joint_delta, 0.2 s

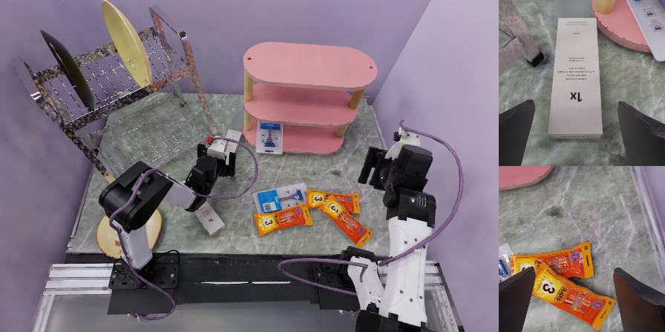R joints -16 44 56 -48 -1 0, 229 -367 245, 78 -20 -59, -26 -97 0, 74. L joints -36 106 36 55 -18 -4, 396 83 74, 93 -28 -24, -29 -96 0, 79. Camera -172 13 941, 52 -2 -85, -1 -100 2

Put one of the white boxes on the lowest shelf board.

R500500500500500500501 L499561495552494497501
